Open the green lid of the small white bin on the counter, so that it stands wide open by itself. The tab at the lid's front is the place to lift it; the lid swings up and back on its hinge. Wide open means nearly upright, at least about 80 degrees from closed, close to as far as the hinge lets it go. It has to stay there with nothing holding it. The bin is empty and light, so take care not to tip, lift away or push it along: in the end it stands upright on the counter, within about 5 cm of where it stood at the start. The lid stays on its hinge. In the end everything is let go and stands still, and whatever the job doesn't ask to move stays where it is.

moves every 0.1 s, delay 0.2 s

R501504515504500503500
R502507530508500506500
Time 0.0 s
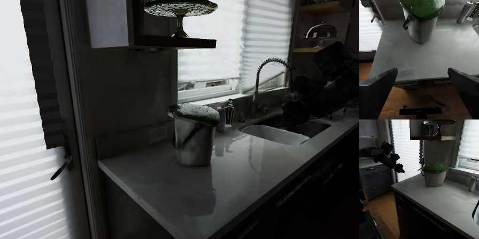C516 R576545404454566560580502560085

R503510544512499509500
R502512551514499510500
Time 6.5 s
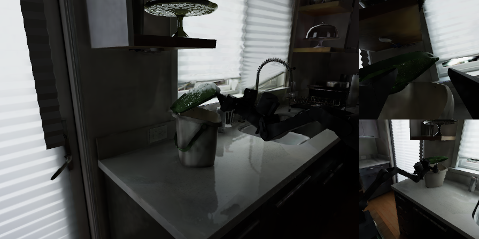C516 R545535477438460568566520572085

R493485498
R498494499
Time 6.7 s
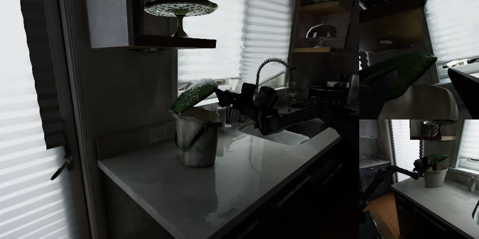C516 R543531476439461569568519571085

hold
hold
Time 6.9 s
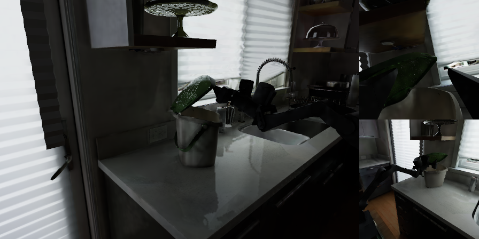C516 R542528476439461569568519571085

hold
hold
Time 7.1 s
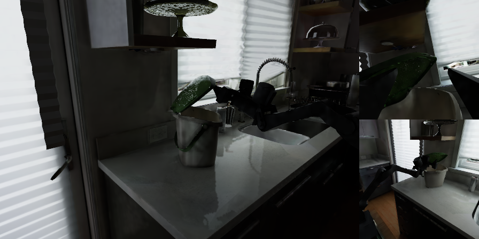C516 R542528476439461569568519571085

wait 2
R492493498501500499500
R484485496501500497500
R474484494500501496500
R470489493499502496500
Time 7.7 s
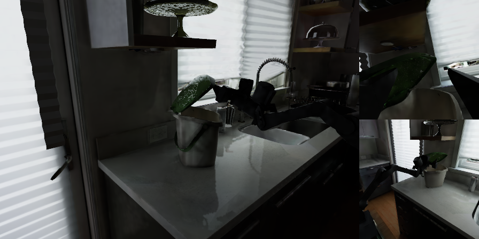C516 R540527476439461569568518571085

R467494491499503495500
R466499491499503494500
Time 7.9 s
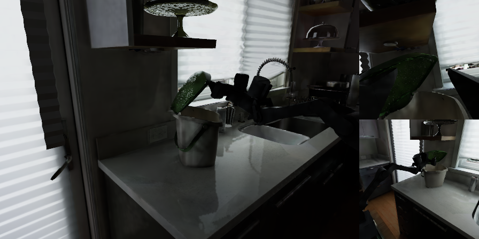C516 R535523474438463569569516570085

R467502490499505494500
R468507489499506494500
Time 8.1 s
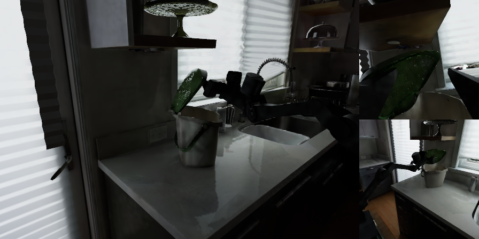C516 R528522472438466571571514569085

R471511490498507494500
R474514491498507494500
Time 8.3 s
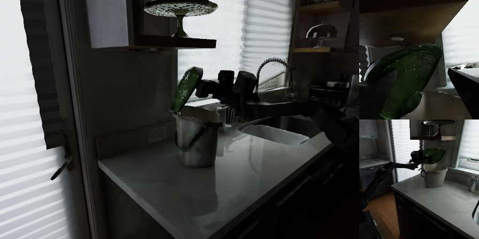C516 R522522470439469573574511566085

R480514492498507495500
R483515493498506496500
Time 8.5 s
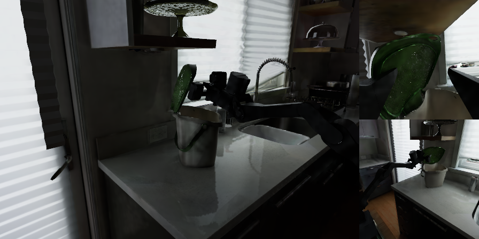C516 R516524468441472576577508563085

R491509496499504498500
R497503499
